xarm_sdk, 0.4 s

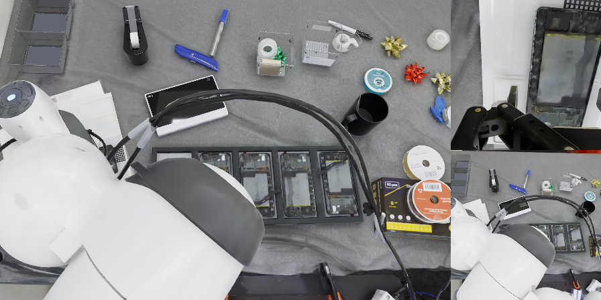R 430 460 35, 1 -1 -100, 94 33 1, 87. Camera 154 182 899, 35 -7 -93, -1 -100 7
arm.set_servo_cartesian([430.0, 459.9, 35.0, 179.6, 0.6, 109.2])
arm.set_gripper_position(834)

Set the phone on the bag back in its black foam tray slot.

arm.set_servo_cartesian([434.6, 466.4, 14.8, 180.0, 0.3, 106.4])
arm.set_gripper_position(840)
